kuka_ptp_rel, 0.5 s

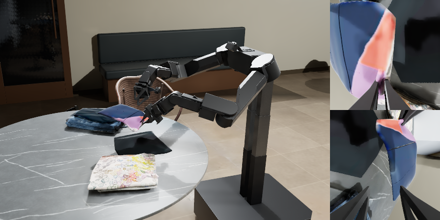R joints -65 26 55 -76 37 52 -15, 734 -77 207, 54 60 -59, 40 44 81, 47. L joints 60 -24 -49 71 -42 -54 10, 755 114 157, 60 -47 -65, -51 39 -76, 9. Torso joints 80. Base. Camera 1161 1754 837, -29 -89 -34, -95 31 0

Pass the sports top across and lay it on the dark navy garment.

R: PTP_REL {A1 -5.43, A2 -7.47, A3 5.00, A4 8.53, A5 4.22, A6 2.12, A7 -0.62}
R: GRIP(46.2)
L: PTP_REL {A1 0.00, A2 0.11, A3 -0.02, A4 0.00, A5 -0.02, A6 0.00, A7 0.00}
L: GRIP(0.0)
SET_base({forward 0.0, left 0.0, turn_left -0.09})
